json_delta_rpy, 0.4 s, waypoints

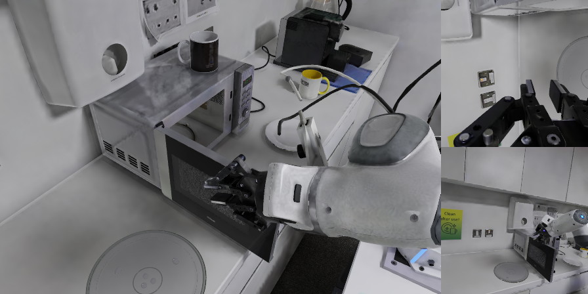R 432 488 319, 86 -9 -50, -50 5 -87, 25. Camera 230 820 745, 39 -66 -65, -85 -52 2

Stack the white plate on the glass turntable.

{"arm": {"position": {"x": 8.0, "y": -76.3, "z": 18.7}, "rotation": {"roll": 0.6, "pitch": 0.7, "yaw": -4.3}, "grip": 0.30}}
